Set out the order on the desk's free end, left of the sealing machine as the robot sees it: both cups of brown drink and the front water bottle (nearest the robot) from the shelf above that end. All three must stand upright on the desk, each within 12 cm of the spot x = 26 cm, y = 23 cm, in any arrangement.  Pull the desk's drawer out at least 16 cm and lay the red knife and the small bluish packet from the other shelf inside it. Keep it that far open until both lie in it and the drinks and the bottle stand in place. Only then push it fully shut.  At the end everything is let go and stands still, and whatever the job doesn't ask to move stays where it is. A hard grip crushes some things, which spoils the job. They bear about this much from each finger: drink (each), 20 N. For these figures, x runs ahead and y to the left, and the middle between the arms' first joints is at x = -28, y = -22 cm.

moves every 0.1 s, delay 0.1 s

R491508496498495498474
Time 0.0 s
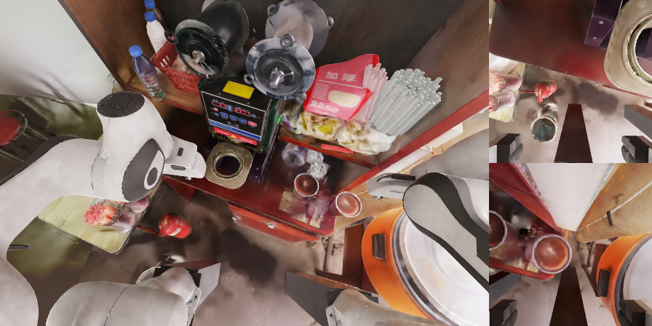C565 R606635278500600496599500487078e591547167 L452635298497600497599503487078e438547186

R482516492496489496474
R471526488494482493490
R466533485493478491510
R464537485492474489500
R465538486492472489500
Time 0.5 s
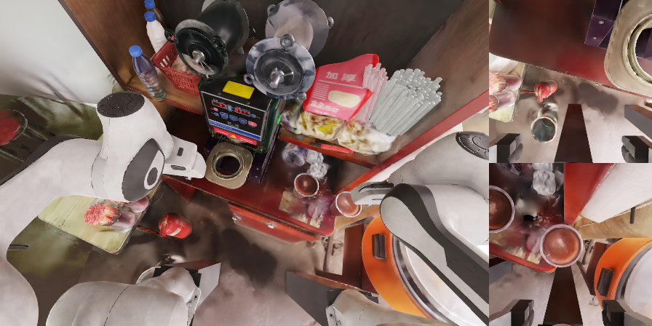C565 R597641276507599491600493503052e591546168 L452635298497600497599503487078e438547186

R466538488492471489500
R468537491492470490500
R470536494492470491500
R471535496492469491500
R472535498491469492500
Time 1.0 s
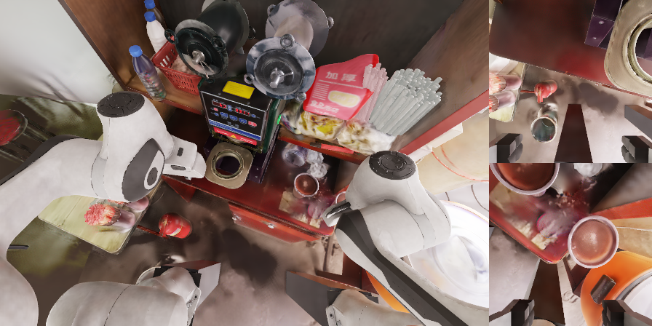C565 R585651272523597488592483536052e592544174 L452635298497600497599503487078e438547186

R472535498491469492500
R472535499491469493500
R471535499491469493500
R470534499491469494500
R469534499491469494500
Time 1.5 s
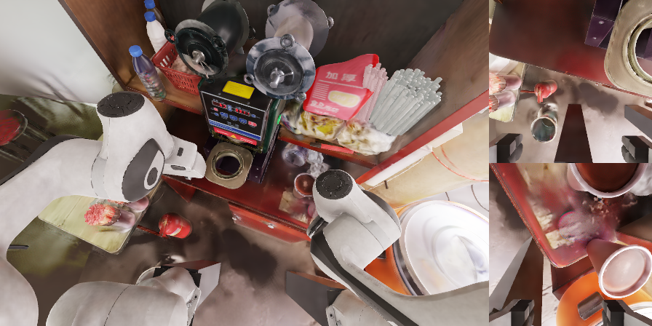C565 R574664270538592492566478572052e589541188 L452635298497600497599503487078e438547186

R469534499490469495500
R469534498490469495500
R468534497490469496500
R468534496490469496500
R468534495490469497500
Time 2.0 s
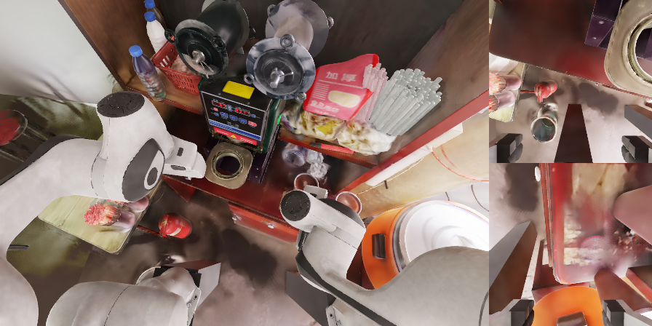C565 R563675269547588501531482593052e585541203 L452635298497600497599503487078e438547186

R468534494490469497500
R469535494490470497500
R469535493490470497500
R470536493490469497500
R470536492490469497500
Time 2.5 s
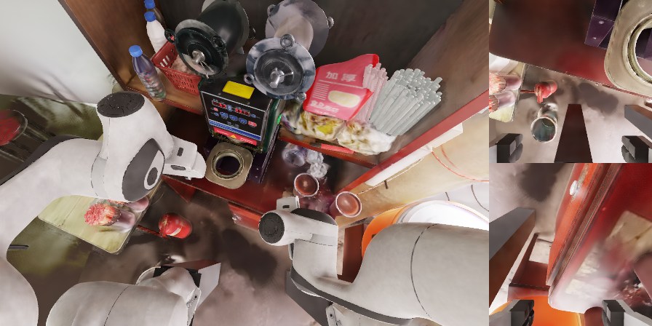C565 R552685266548587512492491599052e581544218 L452635298497600497599503487078e438547186

R470537492490469498500
R470538492490469498500
R472540493490469498500
R473541494490470497500
R475543497490470497500
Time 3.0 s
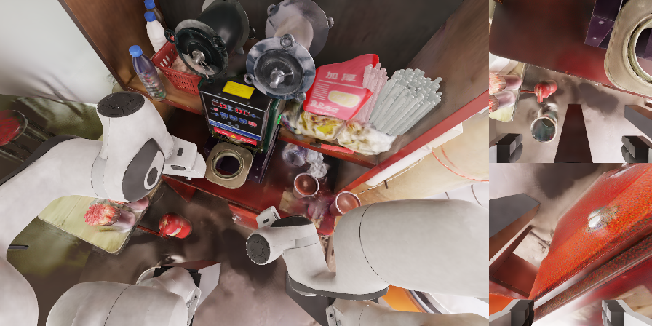C565 R542696263544587523453500588052e575551232 L452635298497600497599503487078e438547186

R477545500491470497500
R480546504492471497500
R482546506492472497500
R484544507493475498500
R486543508494476498500
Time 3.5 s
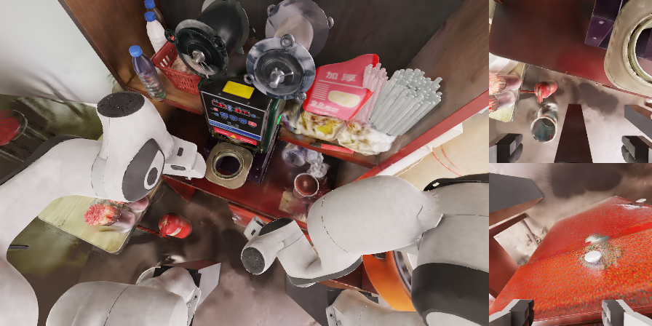C565 R535708263538587531427508567052e569559243 L452635298497600497599503487078e438547186

R488540508495479498500
R489537507495481498500
R490533506496483498500
R491530505496484498500
R494522504497489499500
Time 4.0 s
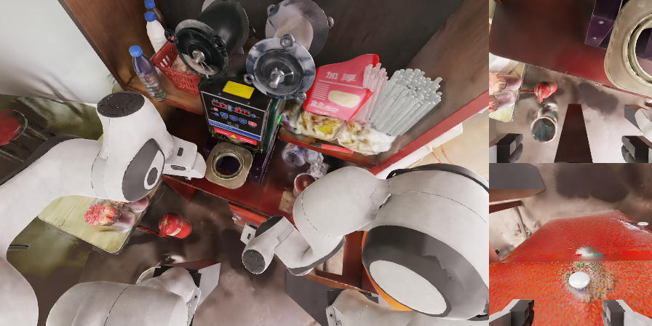C565 R531721266531588536411513544052e564570252 L452635298497600497599503487078e438547186

R496516502497493499500
R498510501498496500500
R498507501498497500500
R499505501
R499505500
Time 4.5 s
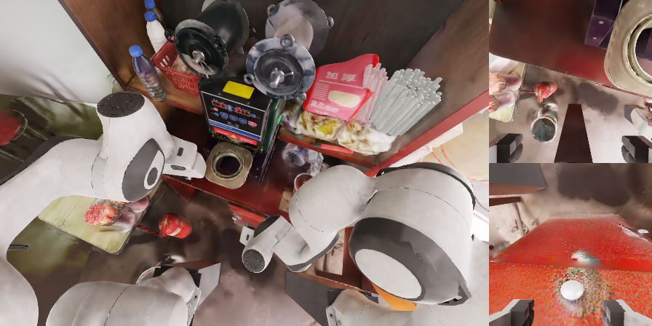C565 R530724267529589536409514538052e562573255 L452635298497600497599503487078e438547186

R500505500
R500504500
R500503500
hold
hold
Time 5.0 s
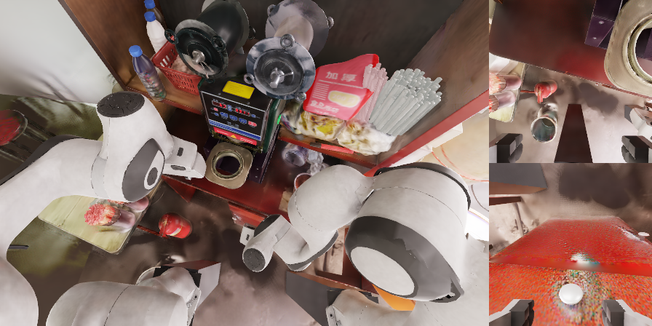C565 R530725267528589536408515536052e562574255 L452635298497600497599503487078e438547186

hold
hold
R503507506
R507515513
R509523517
R511529518
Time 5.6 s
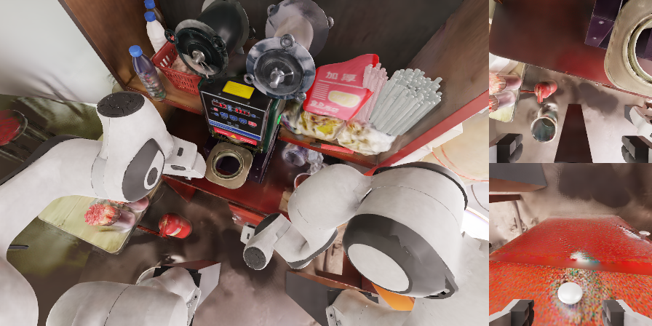C565 R531727269528589536408515535052e561576256 L452635298497600497599503487078e438547186

R509529514
R506527511
R503521506
R501516504
R500510503
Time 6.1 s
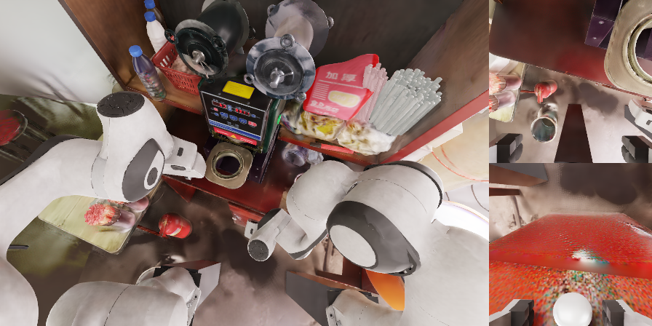C565 R534736274529589536407516534052e561583261 L452635298497600497599503487078e438547186

R500505503
R500502503
R500501502
R500501502
R500501502
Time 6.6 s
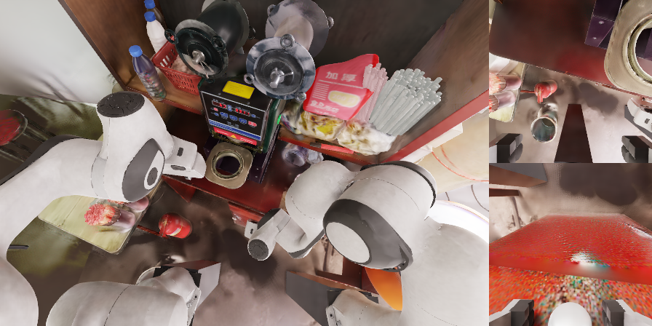C565 R534738274529589536407516534052e560585262 L452635298497600497599503487078e438547186

R501500502
hold
hold
hold
hold
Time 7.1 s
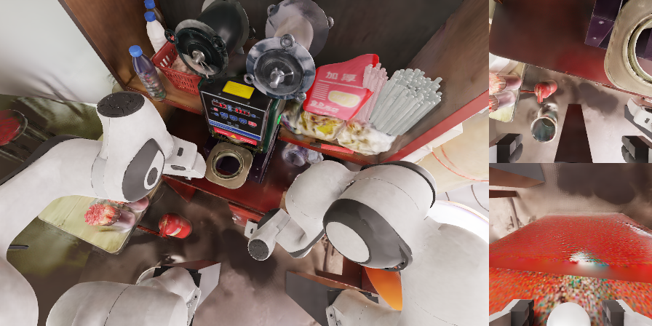C565 R534738274528589536408515536052e560585262 L452635298497600497599503487078e438547186

hold
hold
hold
R501500502
R501500502
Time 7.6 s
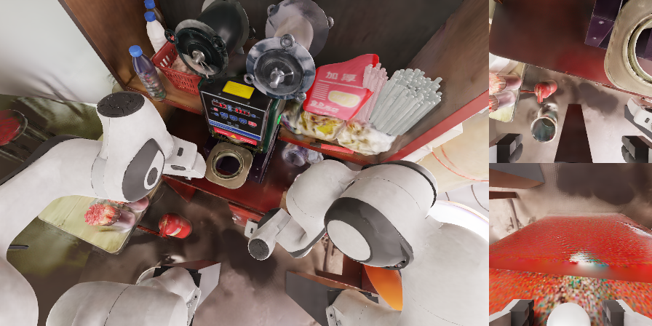C565 R534738274528589535408514536052e561585263 L452635298497600497599503487078e438547186

R501500502501499499493
R501500502501499499493
R502500501501500499486
R502500501501500499486
R502500501501500499486
R502499501501500499486
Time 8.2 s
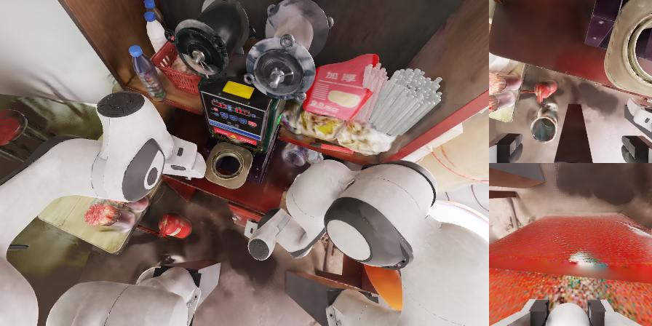C565 R534738274528589536408514536029e561585263 L452635298497600497599503487078e438547186

R502499501501500499493
R502499501501500499493
R501499498501500499493
R499499495
R496499486
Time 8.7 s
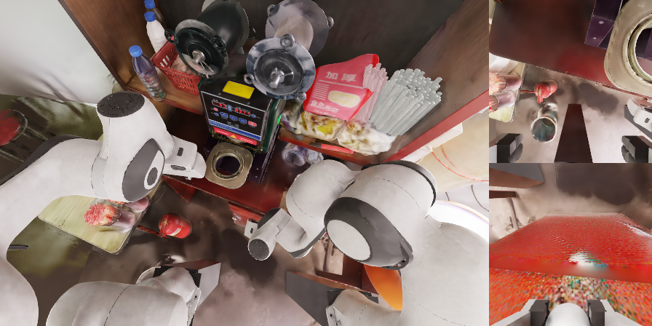C565 R534738274528589536408514536029e561585263 L452635298497600497599503487078e438547186

R493499478
R488499465
R483500451
R478500437
R474500428
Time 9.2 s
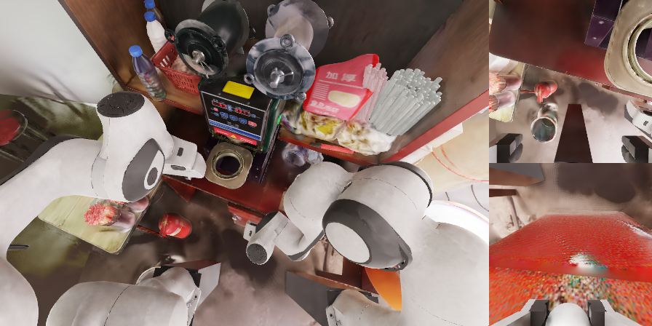C565 R533738271529588538408515536029e559586262 L452635298497600497599503487078e438547186

R473500424
R473499424
R473499426
R474499429
R476499434
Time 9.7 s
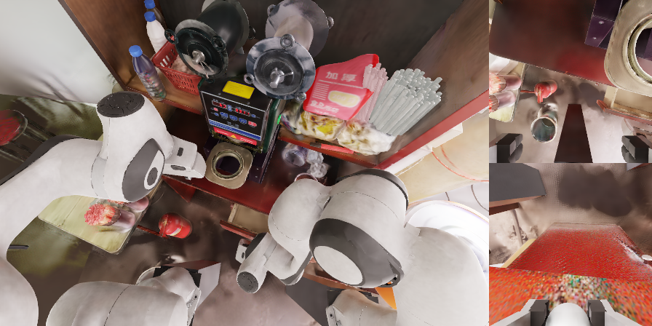C565 R525738251529588538408515536029e551587257 L452635298497600497599503487078e438547186

R478499438
R480499444
R482499449
R484499456
R486499461
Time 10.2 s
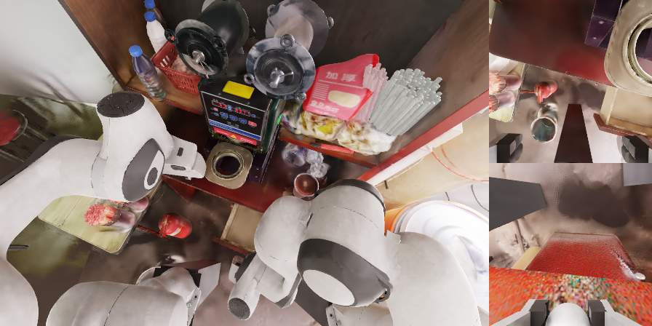C565 R519738236529588538408515536029e544589252 L452635298497600497599503487078e438547186

R489499469
R492499475
R493499479
R494499481
R494499481
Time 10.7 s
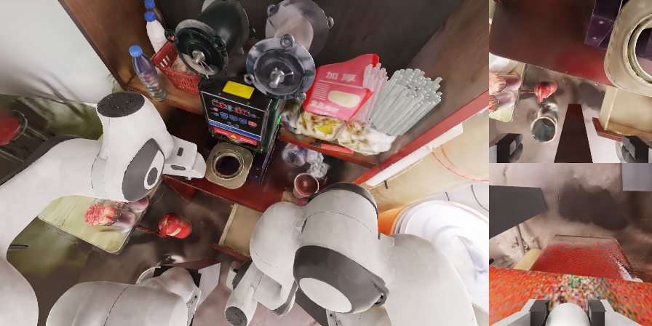C565 R517738231529588538408515536029e542589251 L452635298497600497599503487078e438547186

R494499481
R494499482
R496499486
R498499491
R500499498
R502499502
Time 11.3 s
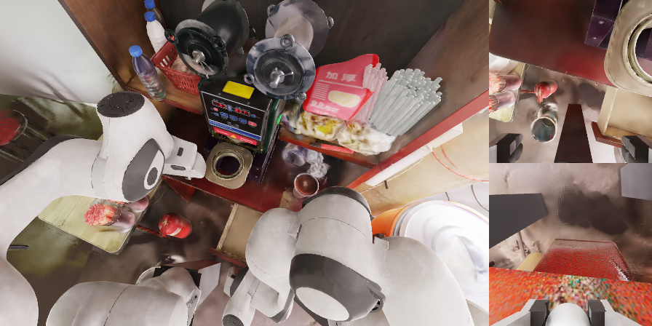C565 R515738226528589537408515536029e540590249 L452635298497600497599503487078e438547186

R503499505
R503499505
R503499505
R503499505
R503499504
R503499504
R503499504
R503499504
R503499504
R503499505
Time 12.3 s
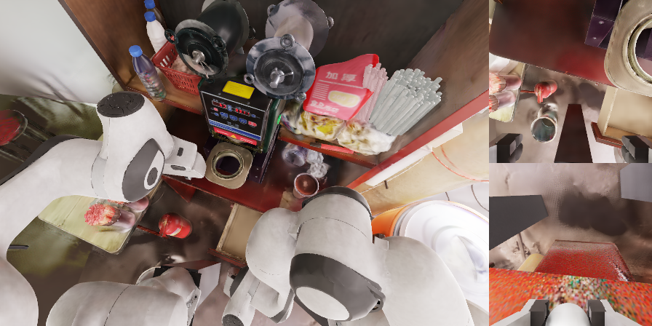C565 R515738226528589536408515536029e540590249 L452635298497600497599503487078e438547186

R503499504
R502499503
R502499502
hold
hold
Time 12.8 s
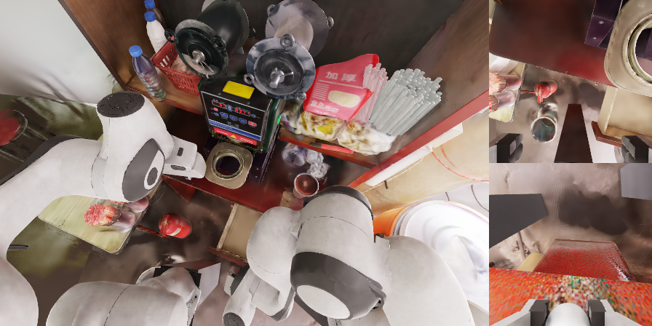C565 R515738227528589536408515536029e540590249 L452635298497600497599503487078e438547186

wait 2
R501499499500500500518 L500500500500500500491
R501499499500500500518 L500500500500500500491
R500499499500500500513
R495500501
R495500501
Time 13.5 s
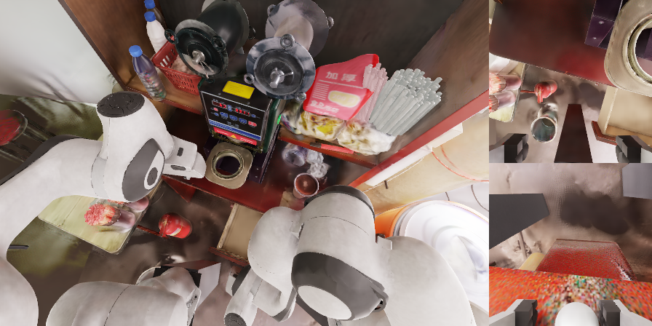C565 R517738227529589536408515536048e541589249 L452635298497600497599503487068e438547186

R496501500
R496501500
R496501500
R492489495 L496493513504502497500
R489478490 L492486527507503494500
R487461485 L486478544512506491500
R489448481 L481473555515507489500
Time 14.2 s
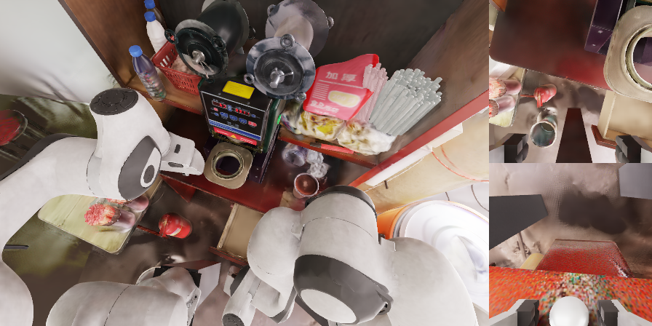C565 R514735226528589536408514538045e542586248 L451633301499600502599501486068e437547186

R497434484500497499500 L478470563518508488500
R505425489500497498500 L476469568519509488500
R518426507502496497500 L475467569521509489500
R529431523503496495500 L475466570522509490500
R539439539504496493500 L475465567523508491500
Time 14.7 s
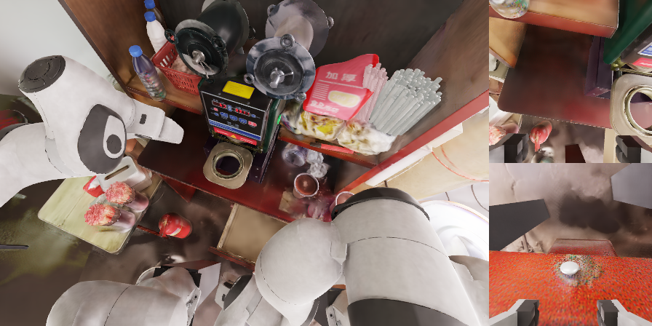C565 R511713223528589536409514538045e550569240 L441619323514595528597492476068e433545193

R545446547505497491500 L474465564524508493500
R546449549504497490500 L475466558524507495500
R546450547504497490500 L477467553523505497500
R544451544503497491500 L480470545521504498500
R541452541502498492500 L482471540520503499500
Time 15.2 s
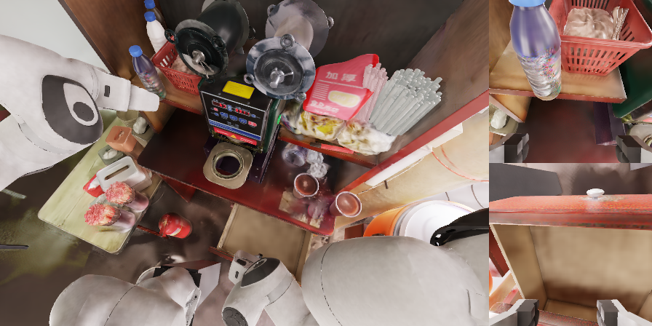C565 R526694243539583541411522540045e568551227 L431605343526580554594493466068e428543201

R539454537500498493500 L484474534518502500500
R537455535500498494500 L486477531516501501500
R535457532499498495500 L491486522510501501500
R534458530498498496500 L495493515506500501500
R534459528496498497500 L498499510
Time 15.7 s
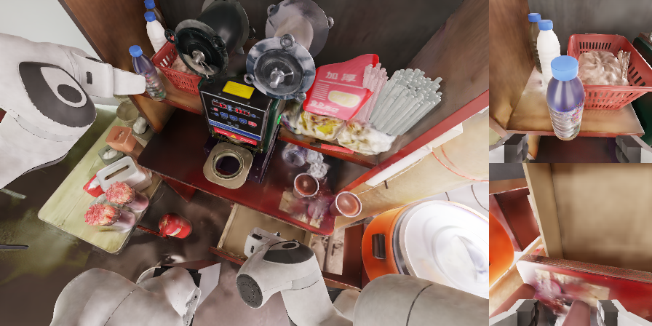C565 R540677258548578541415530542045e579543205 L426595353527568568593499464068e424543205

R533459527495498498500 L499501508
R533459525494498499500 L499502507
R533459524493498500500 L499502506
R535459521493497500500 L499502505
R536458518492497501500 L500501504
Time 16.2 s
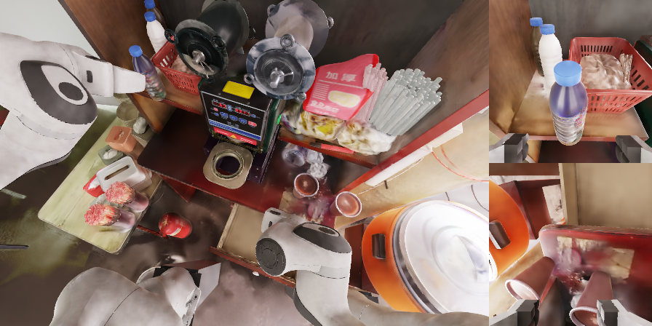C565 R553662270551579535416535542045e586542187 L426595354527567569593500464068e424543206

R538457514491497501500 L500500502
R540457511490497502500
R542457507490496503500
R544459504490495504500
R546460499490495505500
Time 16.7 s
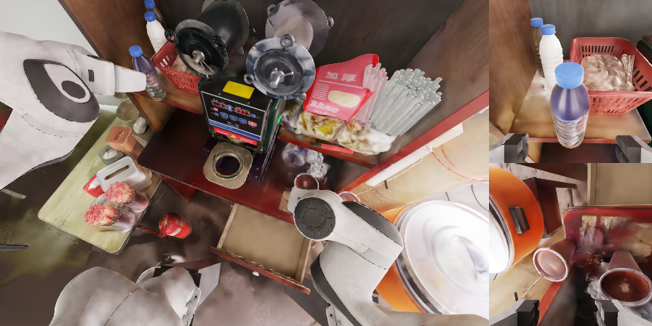C565 R569645279548583527415537539045e595544173 L426595355527567570593500464068e424543208

R548462496489494506500
R551465492489493508500
R553467490490492509500
R556471486491491510500
R559474483492491511500
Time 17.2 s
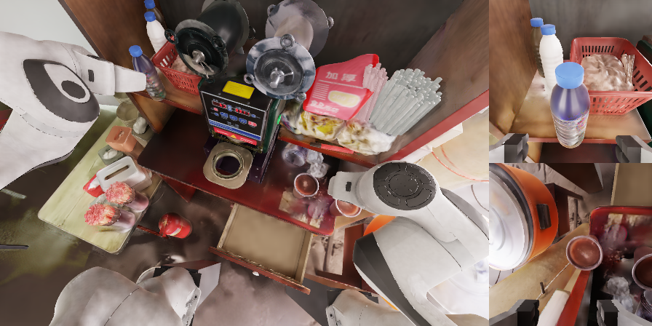C565 R587632279541589519412534532045e603550161 L426595355527567570593500464068e424543208

R559479480493490511500e525534458
R559483477495490511500e522535459
R555490475496490509500
R552495473498490508500
R545502473499490507500
